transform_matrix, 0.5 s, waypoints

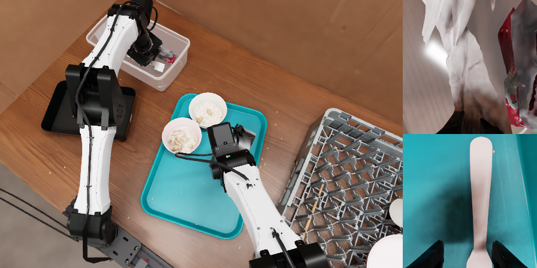R 358 70 38, 38 5 -93, 12 -99 -1, 36. L 511 487 51, 21 11 -97, 97 -14 20, 6. Camera 133 27 773, 31 21 -93, 55 -84 -1
right matrix: 0.919 0.116 0.376 0.358 0.104 -0.993 0.053 0.070 0.379 -0.010 -0.925 0.038; gripper: 0.036
left matrix: 0.114 0.970 0.214 0.511 0.984 -0.140 0.109 0.487 0.136 0.198 -0.971 0.051; gripper: 0.006

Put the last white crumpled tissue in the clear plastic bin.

right matrix: 0.923 0.114 0.368 0.367 0.104 -0.993 0.047 0.062 0.370 -0.005 -0.929 0.019
left matrix: 0.112 0.970 0.216 0.512 0.984 -0.138 0.109 0.487 0.135 0.200 -0.970 0.051; gripper: 0.001
